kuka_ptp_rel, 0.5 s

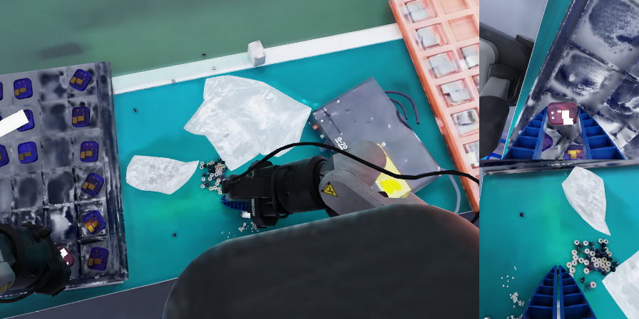R joints -6 -29 33 -106 125 -56 36, 255 3 12, 13 70 -71, 98 -17 0, 3. L joints -64 94 -98 -131 -116 -49 92, 206 318 76, 0 0 -100, 90 44 0, 39. Camera 129 8 880, 23 -5 -97, -21 -98 0

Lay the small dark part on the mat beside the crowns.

R: PTP_REL {A1 0.00, A2 -0.01, A3 0.00, A4 -0.08, A5 0.09, A6 -0.05, A7 0.10}
R: GRIP(14.2)
L: PTP_REL {A1 0.15, A2 0.07, A3 -0.06, A4 -0.08, A5 -0.35, A6 0.15, A7 -0.18}
L: GRIP(54.1)
